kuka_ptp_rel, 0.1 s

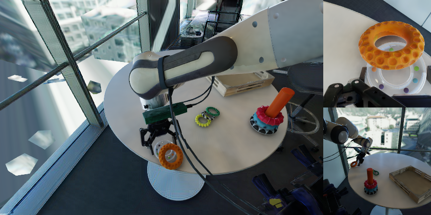R joints 19 71 14 -55 6 96 34, 531 357 7, -57 8 -82, 14 99 0, 88. Camera 283 505 537, 61 -33 -72, -48 -88 0

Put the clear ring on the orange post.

PTP_REL {A1 0.03, A2 -0.08, A3 -0.02, A4 -0.05, A5 0.03, A6 0.02, A7 0.00}
